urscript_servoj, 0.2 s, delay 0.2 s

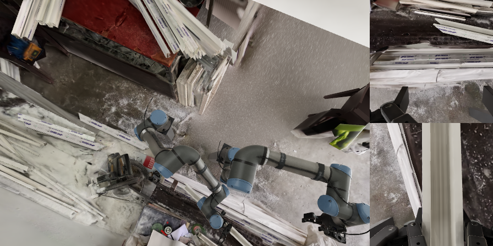R joints -24 -139 -68 -45 93 -9, 455 418 45, 9 30 -95, 96 -27 0, 43. L joints 8 -84 -83 -108 62 99, 195 759 439, 48 -1 -88, 0 -100 1, 87. Camera 194 2 1518, -18 -9 -98, -45 89 0
servoj([-0.4140, -2.4338, -1.1782, -0.7795, 1.6215, -0.1508]) # right
rq_move(130) # right
servoj([0.1455, -1.4606, -1.4544, -1.8793, 1.0734, 1.7225]) # left
rq_move(0) # left

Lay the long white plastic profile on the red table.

servoj([-0.4019, -2.3426, -1.1429, -0.8911, 1.6211, -0.1377]) # right
rq_move(246) # right
